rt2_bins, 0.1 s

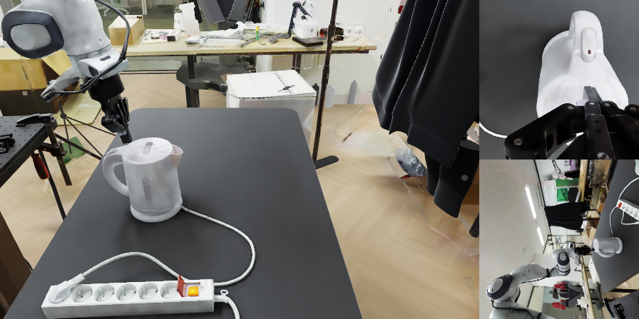R 482 16 211, 17 0 -99, 0 100 0, 0. Camera 742 -710 624, 1 84 -55, 100 -2 0

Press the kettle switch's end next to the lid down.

0 118 128 126 128 128 128 254
